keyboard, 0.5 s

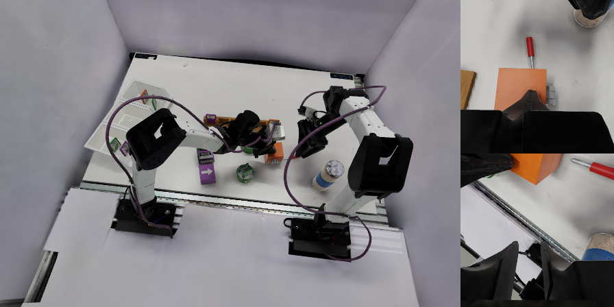R 262 754 404, -52 85 -9, 82 53 24, 26. L 180 803 441, 90 43 6, 6 1 -100, 0. Camera 891, 2 88 47, 100 -2 0

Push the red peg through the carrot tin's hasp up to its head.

R> d24 f19 w25 k11 e37 l16
